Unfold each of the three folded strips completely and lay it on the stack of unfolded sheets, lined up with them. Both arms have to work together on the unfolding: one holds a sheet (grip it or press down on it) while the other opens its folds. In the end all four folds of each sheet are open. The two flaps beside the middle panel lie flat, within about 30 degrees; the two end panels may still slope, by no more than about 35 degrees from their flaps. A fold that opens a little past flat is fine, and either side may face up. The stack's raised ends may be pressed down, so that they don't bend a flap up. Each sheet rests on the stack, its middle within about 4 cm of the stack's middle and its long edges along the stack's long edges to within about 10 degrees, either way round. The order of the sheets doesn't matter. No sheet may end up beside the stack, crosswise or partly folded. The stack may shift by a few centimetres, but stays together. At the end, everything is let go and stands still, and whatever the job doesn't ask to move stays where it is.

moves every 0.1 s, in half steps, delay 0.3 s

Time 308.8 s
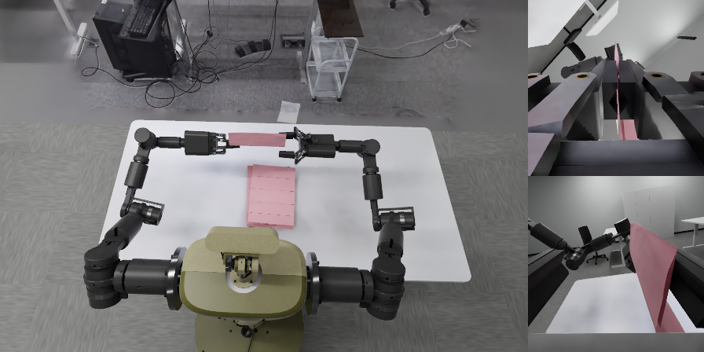C562 R516737405400501503503520598076e614771343 L481760420600499497502438579001e382773355

R501476514465500503500 L500494506466500502499
R501478514463500502500 L500492506466500502499
R501478514465500500500 L502492504466500502499
R501478514465500500500 L500492503466500502499
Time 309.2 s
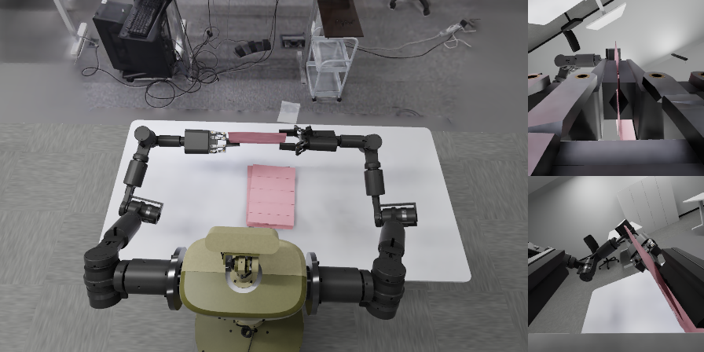C562 R517732408400500504504546589076e614767346 L482759421600499497502461592001e381772356

R501480514465500500500 L499490504467500500499
R501482514466500502500 L500490506467500500499
R501482514465500503500 L500490506466500502499
R512490508475500501500 L500492503480500501499
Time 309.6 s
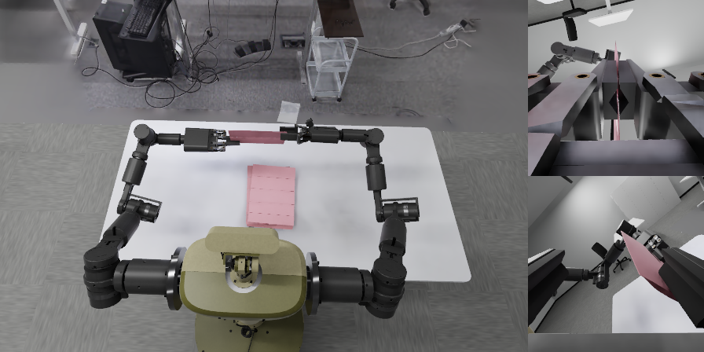C562 R517727411400501504504569573076e614762348 L482757422600500497503486599001e380770357

R524496503484500499500
R528500501487500499500
R528500501489500501500
R530500500487500502500
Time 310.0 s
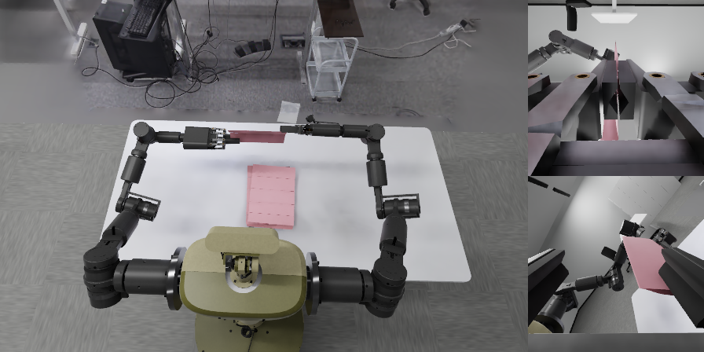C562 R519725413400500504503582558076e615759350 L482756422600500497503501600001e379768358

R527498500489500501500
R520508505489500501500
R516518509489500501500
R513520509490500499500
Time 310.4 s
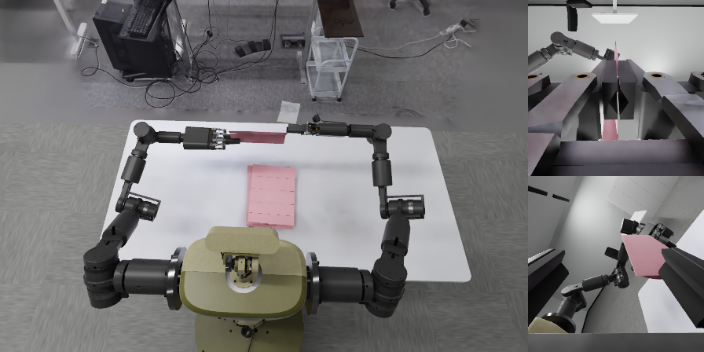C562 R525725413400500504502587550076e618758349 L482756422600500497503501600001e379768358

R510518509492500500500
R510516509492500500500
R510516507492500500500
R507514504
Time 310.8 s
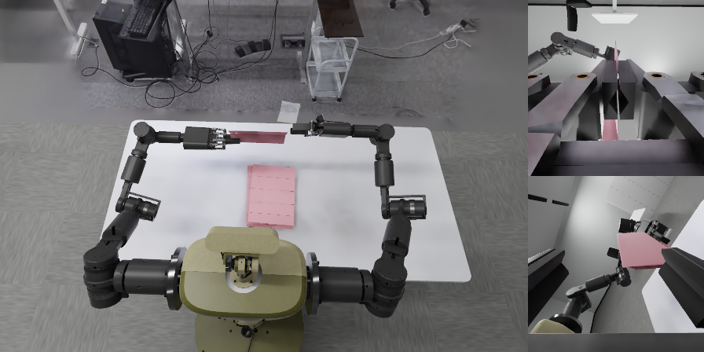C562 R528728415400500504502590544076e618758349 L482756422600500497503501600001e379768358

R506510505496500499500
R506510505494500500500
R507510504494500500500
R507510504
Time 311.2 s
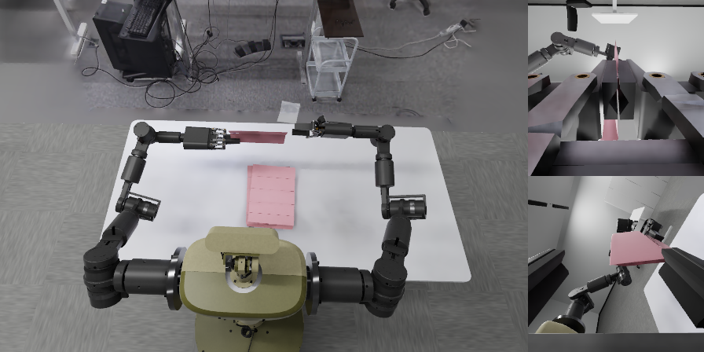C562 R530731416400500504502592540076e618758349 L482756422600500497503501600001e379768358

R504508504496500499500
R504508504
R504506504496500502500
R503506503
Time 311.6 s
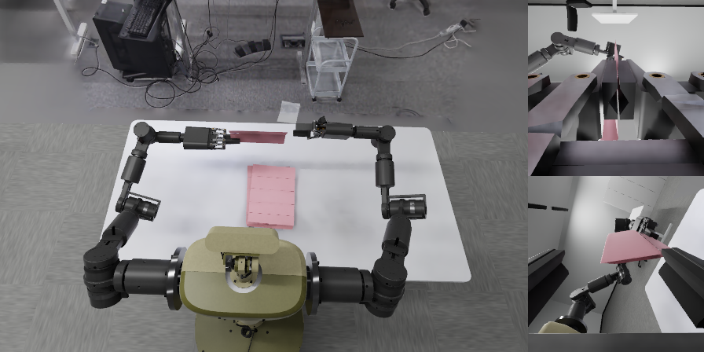C562 R531733417400500504502593536076e618757349 L482756422600500497503501600001e379768358

R503506503
R503504503497500500500
R503504503
R503504503
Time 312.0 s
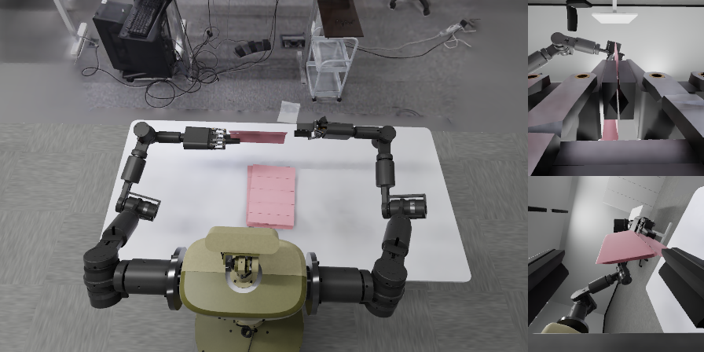C562 R532734418400500504502594535076e618757349 L482756422600500497503501600001e379768358

R501504501497500500500
R501504501
R503504500
R504504501499500499500
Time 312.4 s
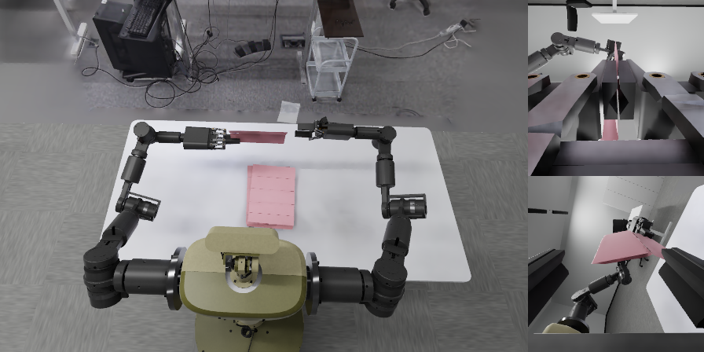C562 R533735419400500504502594533076e618757349 L482756422600500497503501600001e379768358

R503504503
R501504501497500500500
R501504501
R503504503
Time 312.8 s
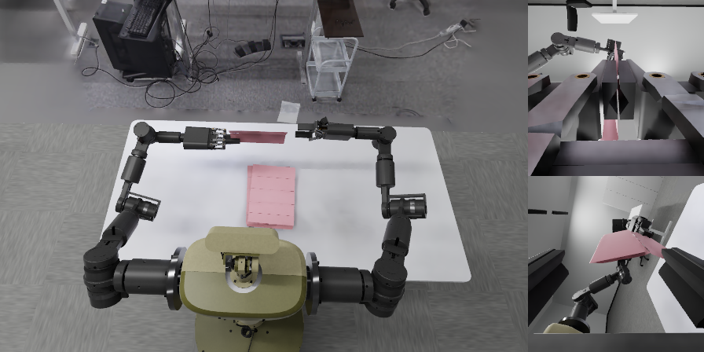C562 R533736419400500504502595532076e618757349 L482756422600500497503501600001e379768358

R503504503497500500500
hold
hold
hold
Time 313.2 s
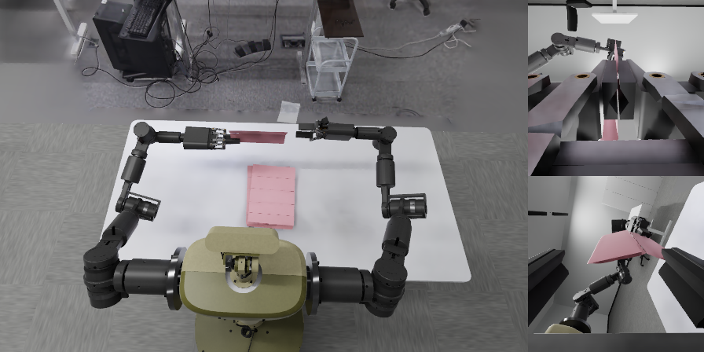C562 R534737420400500505502595530076e618757349 L482756422600500497503501600001e379768358

hold
R500500500455500502460
R500500500409500502460
R495492493436506493460
R491482489472512486460
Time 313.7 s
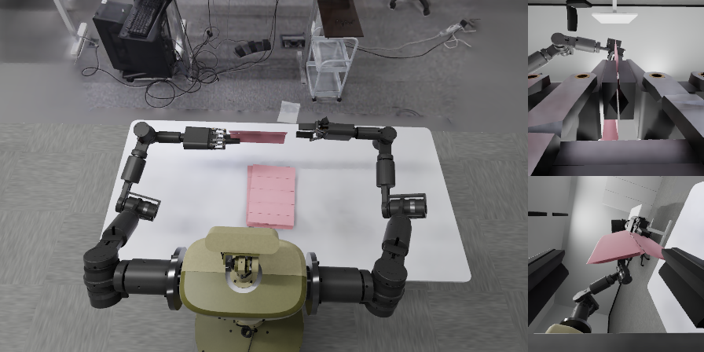C562 R534737419400500504501599515068e619757349 L482756422600500497503501600001e379768358

R495488493491508489472
R495490493489510488487
R490482491481514483500
R495488493491508486500
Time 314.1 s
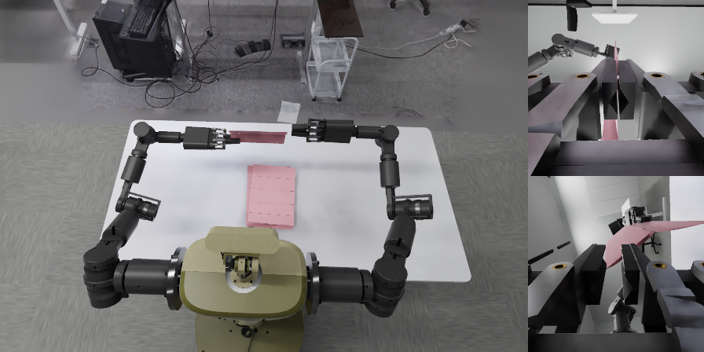C562 R532734418401508508506598483000e624755347 L482756422600500497503501600001e379768358

R495488493492508488500
R491484489482512484500
R494486492489508488500
R495486493491508486500
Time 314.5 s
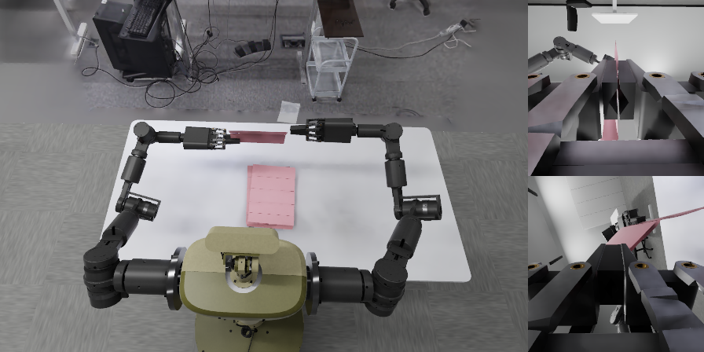C562 R530733416403520514515594470000e629751346 L482756422600500497503501600001e379768358

R492484490484514482500
R494482492491508489500
R493498499
R489508503
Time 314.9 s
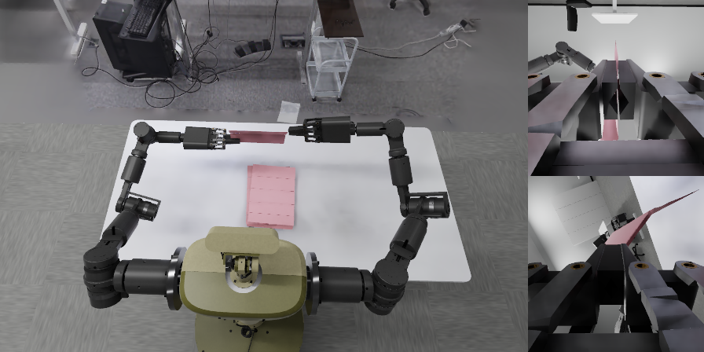C562 R529728414407532519521588458000e631745346 L482756422600500497503501600001e379768358

R490506502
R492504500
R493504502
R492506503
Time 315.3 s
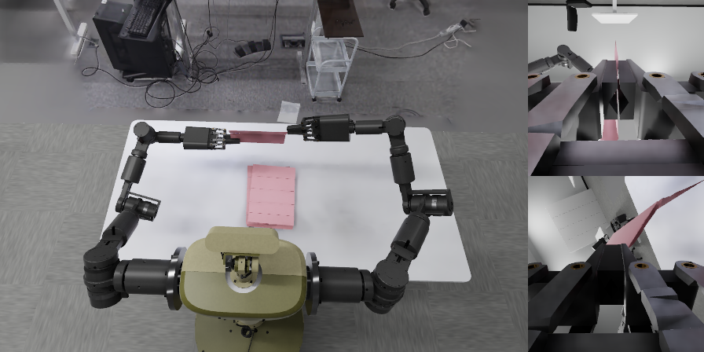C562 R527728414408533520522588457000e632742347 L482756422600500497503501600001e379768358

R492506500
R496502499515498498500
R497500497531494496500
R498502496535494494500
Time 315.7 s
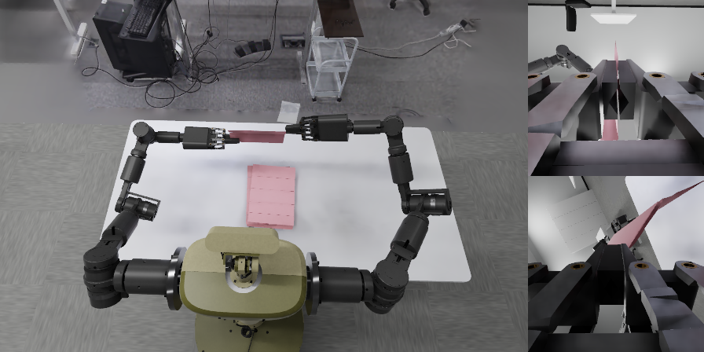C562 R526728415408533521522588457000e631743347 L481757423600501498502501600001e379768358

R500502497535494494500
R499502499535494494500
R499502499534494495500
R500502497535494494500
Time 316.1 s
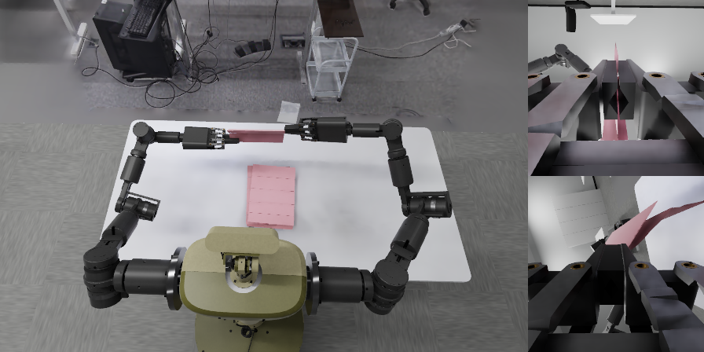C562 R526728414408531525527595482000e632745346 L481757423600501498502501600001e379768358

R500502497535496494500
R498502496534496495500
R498502496535494494500
R499504499535494494500
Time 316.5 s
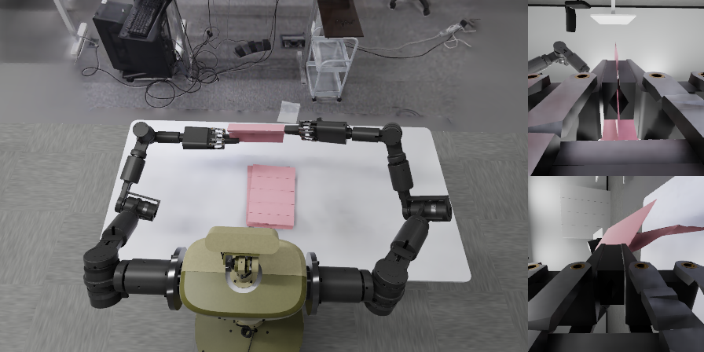C562 R526728414408528529531595509000e634749344 L481757423600501498502501600001e379768358

R499504499532496494500
R500504497532496494500
R498504496534496493500
R498504496534496493500
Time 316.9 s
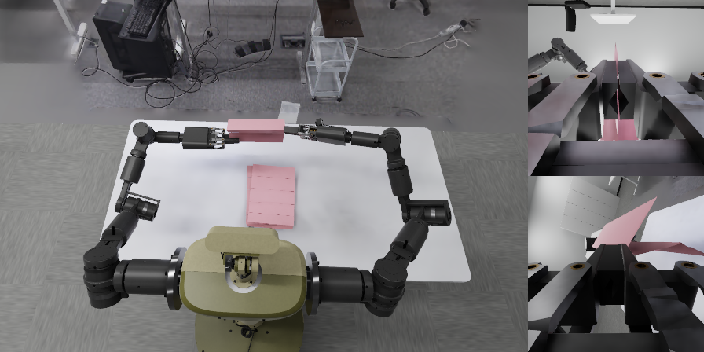C562 R525728414408524532535587534000e635753342 L481757423600501498502502600001e379768358

R498504496535496494500
R498504496534496493500
R500504497534498493500
R500504497532498494500
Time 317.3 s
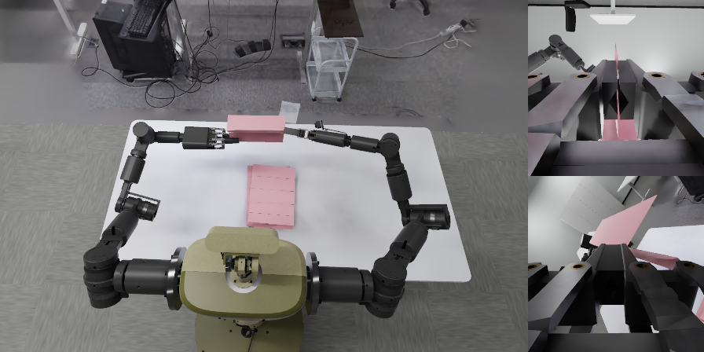C562 R525728413409519535538573557000e635757339 L481757423600501498502502600001e379768358

R499506499532496494500
R497504497534496493500
R498504496534498493500
R500504497517500496500
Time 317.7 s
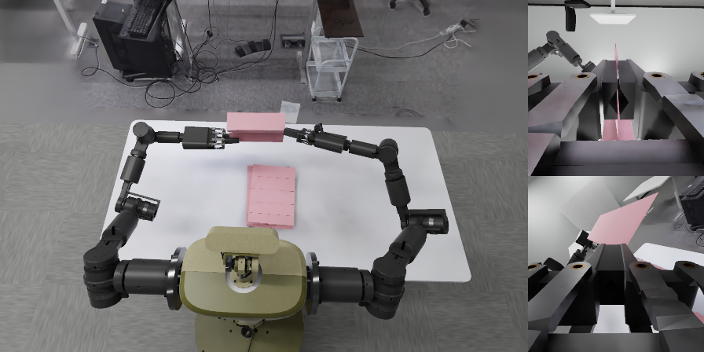C562 R525729413409515538540554575000e635761337 L481757423600501498502502600001e379768358

hold
hold
hold
R511502499
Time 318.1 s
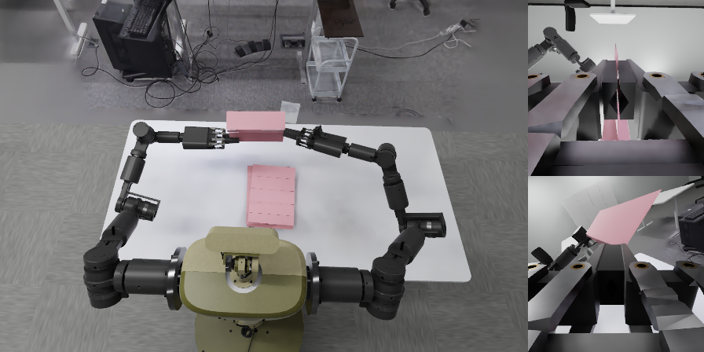C562 R525729412409512539541541582000e635764335 L481756423600500498502502600001e379768358

R523500499
R527500500
R516500501535494485540
R504500501569490471540
R500500500576490469533
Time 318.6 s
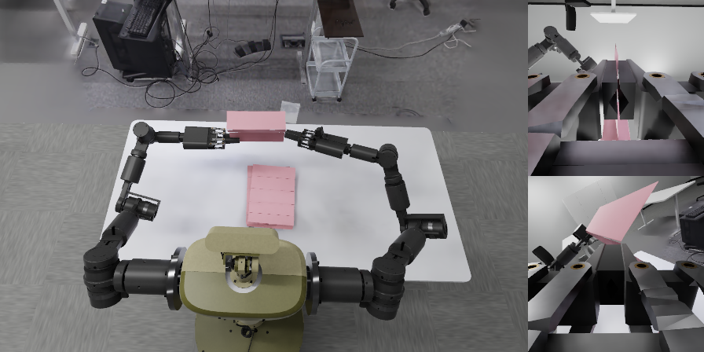C562 R528729411409513538540541582000e636765334 L481756423600500498502502600001e379768358

R500500500575490468514
R500506500549484485500
R499510501523476502500
R499514501516474506500
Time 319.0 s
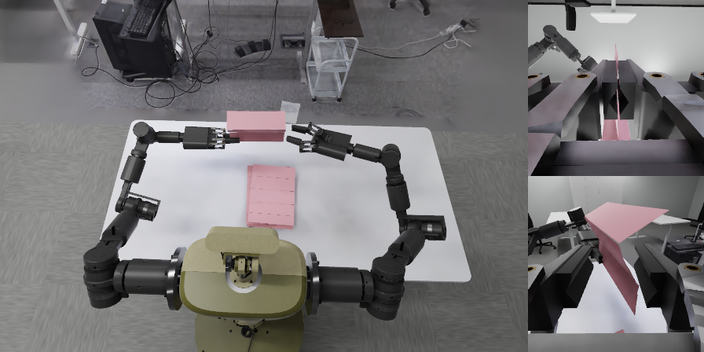C562 R529730412409513539536482591039e634766335 L481756423600500498502502600001e379768358

R499512501516474506500
R499512501516474506500
R497510500517474505500
R499510501517474505500
